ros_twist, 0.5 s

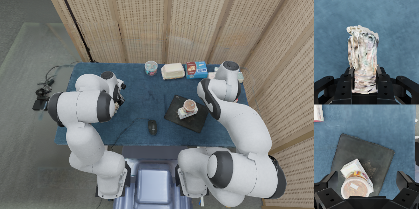R 349 -350 260, 0 0 -100, -99 15 0, 85. L 449 244 66, 0 0 -100, -42 -91 0, 25. Camera -167 -13 1210, 47 -2 -88, -2 -100 1

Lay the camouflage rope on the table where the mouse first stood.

right_twist: {linear: {x: 0.000, y: 0.000, z: 0.000}, angular: {x: 0.00, y: 0.00, z: 0.00}}
right_gripper: {position: 0.085}
left_twist: {linear: {x: -0.003, y: 0.045, z: -0.033}, angular: {x: 0.00, y: 0.00, z: 0.00}}
left_gripper: {position: 0.000}
